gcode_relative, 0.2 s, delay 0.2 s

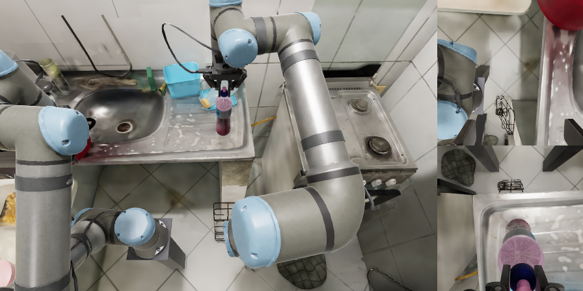R 376 -47 393, -1 0 -100, 0 100 0, 27. L 160 369 400, 7 0 -100, 99 8 7, 88. Camera -196 -25 981, 53 0 -85, 0 -100 0

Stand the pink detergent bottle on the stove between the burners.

T1 G91 G1 X60.6 Y-80.8 Z-19.0 A0.0 B0.0 C0.0 S0.0
T2 G91 G1 X0.0 Y0.0 Z0.0 A0.0 B0.0 C0.0 S87.4
